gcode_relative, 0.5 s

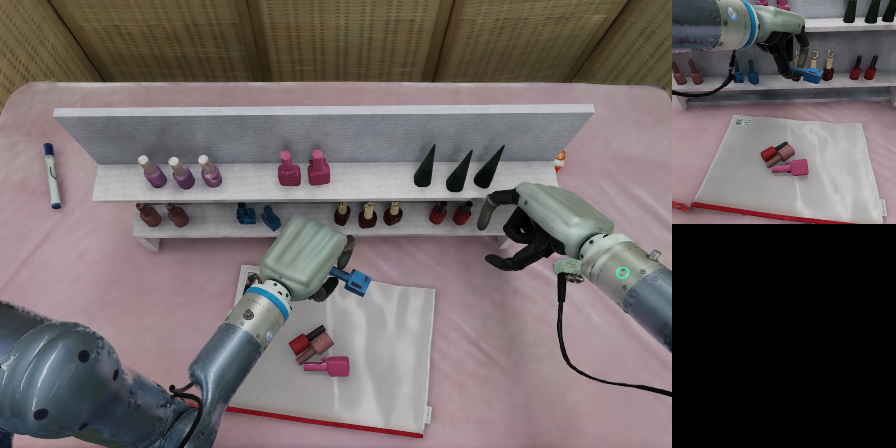R 434 -219 251, -14 84 -53, 99 9 -12, 38, tips -29 93 116, -47 129 135, -43 80 86, -55 81 70, -70 83 57. L 411 -25 174, -6 -51 -86, 90 -40 18, 13, tips 4 96 113, 22 113 137, 25 80 89, 38 82 73, 54 83 61. Camera 222 -27 857, 36 1 -93, 2 -100 0

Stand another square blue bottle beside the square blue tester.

T1 G91 G1 X0.0 Y0.0 Z0.0 A0.0 B0.0 C0.0 S45.5
T2 G91 G1 X11.7 Y14.4 Z-6.2 A19.6 B-13.5 C-8.8 S0.0
